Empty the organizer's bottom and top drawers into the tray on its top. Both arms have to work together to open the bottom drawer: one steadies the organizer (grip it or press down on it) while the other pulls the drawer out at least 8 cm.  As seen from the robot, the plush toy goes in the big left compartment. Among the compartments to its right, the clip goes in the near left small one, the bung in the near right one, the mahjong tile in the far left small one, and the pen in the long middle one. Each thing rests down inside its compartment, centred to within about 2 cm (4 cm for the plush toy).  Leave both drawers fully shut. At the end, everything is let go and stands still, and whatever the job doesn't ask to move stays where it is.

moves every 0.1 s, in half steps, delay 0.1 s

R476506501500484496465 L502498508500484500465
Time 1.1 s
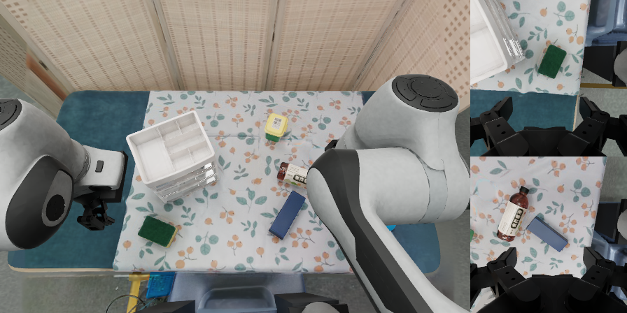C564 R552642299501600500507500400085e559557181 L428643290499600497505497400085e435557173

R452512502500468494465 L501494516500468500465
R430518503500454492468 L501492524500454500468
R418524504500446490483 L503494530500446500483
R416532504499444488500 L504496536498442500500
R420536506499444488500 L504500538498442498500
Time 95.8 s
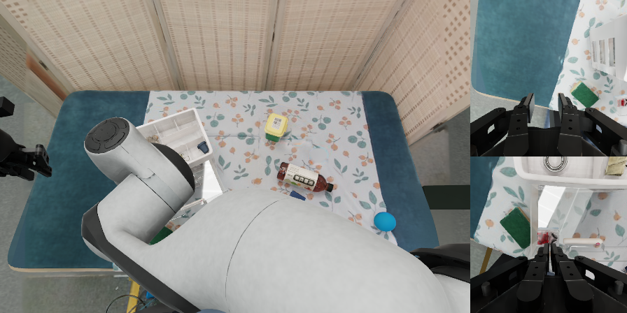C564 R450664295499600496591503540004e537553231 L386631305501600500597499523032e442550199

R512508495508502496500
R512508495508502496496
R512508495508502496514
R512506495506502496500
R512504495
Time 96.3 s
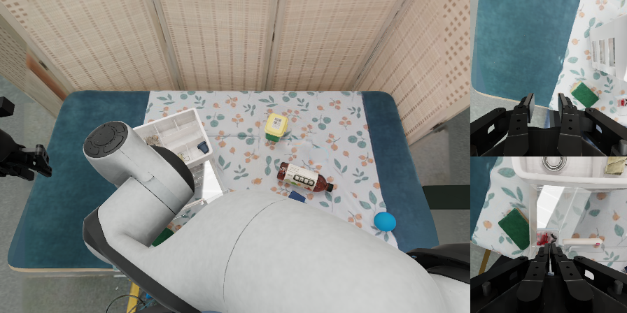C564 R450665295500600498592501540009e537553231 L386631305501600500597499523032e442550199

R510498496502500500489
R508494500502500500486
R508492502500500500488
R506492500
R504494498
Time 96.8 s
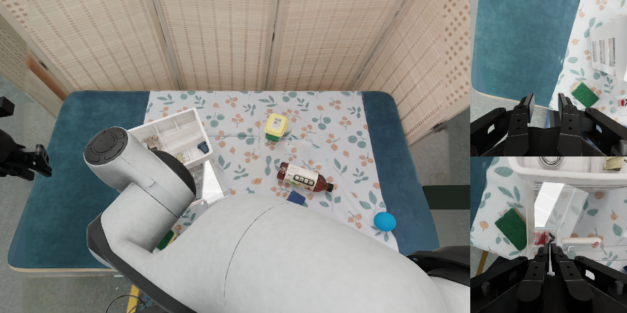C564 R451666294500600500592500539004e537552231 L386631305501600500597499523032e442550199

R502498496
hold
hold
hold
hold
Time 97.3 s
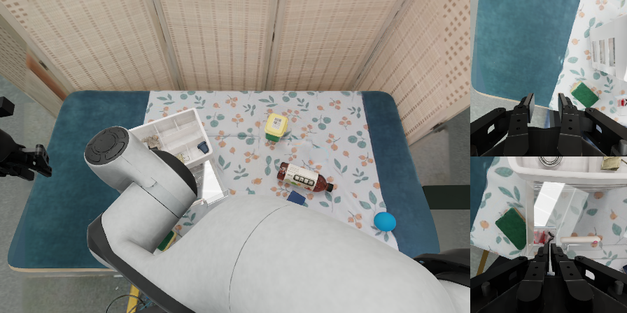C564 R451665294500600500592500539004e538552230 L386631305501600500597499523032e442550199

hold
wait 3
R498520500
R498536498
R498548498
R496554500502500502496
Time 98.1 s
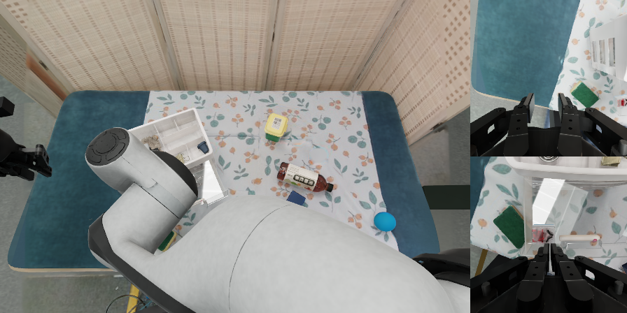C564 R452666294501600499592499539004e538552230 L386631305501600500597499523032e442550199

R492552502502500502514
R492546502
R490536504
R490532504502500502489
R490530504502500504486
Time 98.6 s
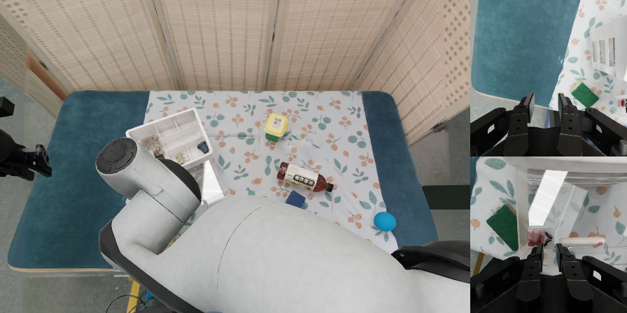C564 R453673293502600499592499539017e536553232 L386631305501600500597499523032e442550199

R492530506502500504488
R492530506
R492526504
R492520506
R492516506
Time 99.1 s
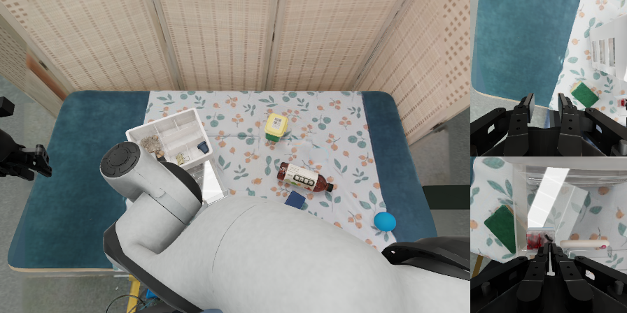C564 R453676293502600499592499539004e534554233 L386631305501600500597499523032e442550199

R492514506
R492512506
R492512506
R494512504
R496510502
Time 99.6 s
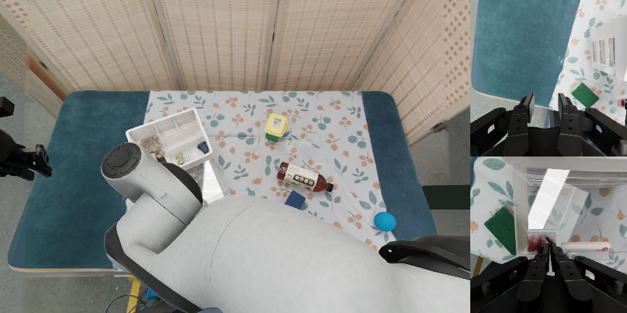C564 R453677294501600500592499539004e534554233 L386631305501600500597499523032e442550199

R498508500
R498508498
R498508496
R498508496
R498506496
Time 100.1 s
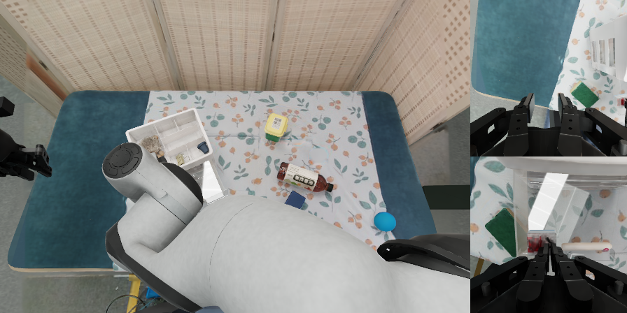C564 R452677294500600501592500539004e534554233 L386631305501600500597499523032e442550199

R498506496
R498506496
R498506496
R498506496
R498504498
R498504498
R498504498
R498504498
R498502498508500502496
R498502498518500505514
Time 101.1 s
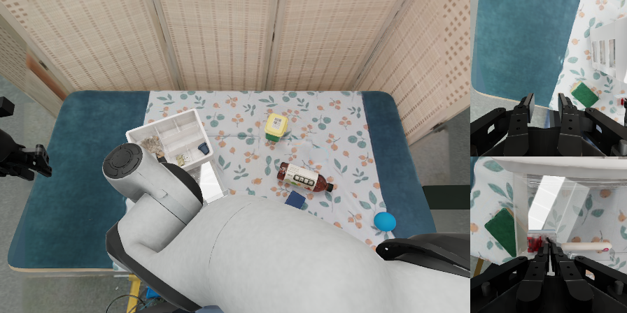C564 R452677294500600501592500539004e534554233 L386631305501600500597499523032e442550199

R502502498526500507500
R506498494530500507500
R512494491532502507489
R515486489532502507486
R516482491532502507488
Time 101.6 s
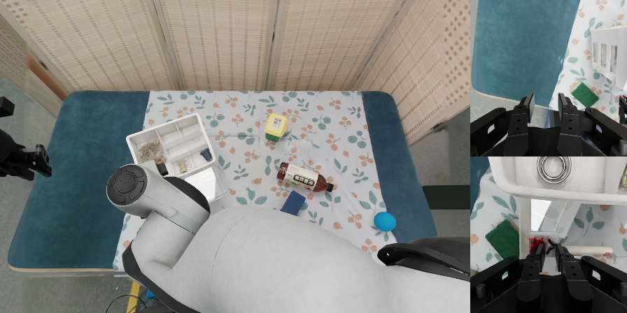C564 R450679295495599515591499540010e534554232 L386631305501600500597499523032e442550199

R518480493532502507500
R518478497532502509500
R518480497532502509500
R518480499532502511496
R518478501532504511514
